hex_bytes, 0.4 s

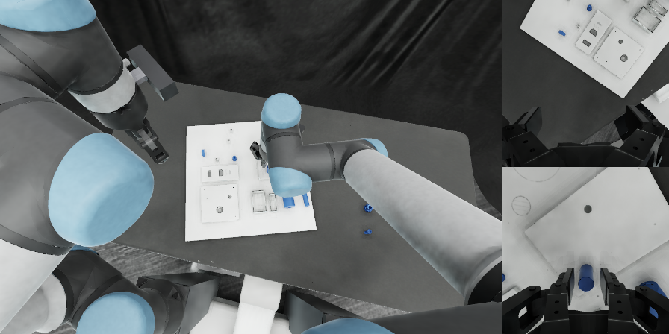R 58 699 285, -1 100 0, 87 1 -50, 28. L -198 435 228, -2 100 1, 65 2 -76, 85. Camera 758, 0 93 37, 100 0 0

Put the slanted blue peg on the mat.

80080382D800800800AAF800800800800800800002
